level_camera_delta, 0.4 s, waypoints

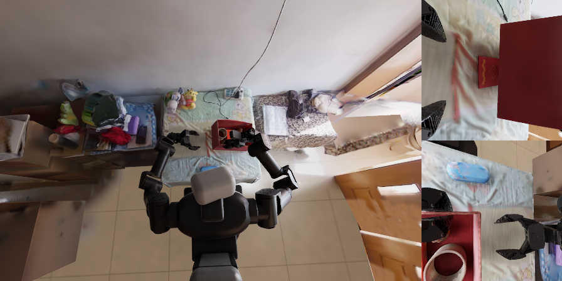R 76 1178 354, -64 77 -4, -5 1 100, 4. L -100 1294 429, 79 60 10, 12 0 -99, 92. Camera 1349, -2 95 32, 100 2 0

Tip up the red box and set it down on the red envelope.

R484521500501500488496 L500500500500500500501
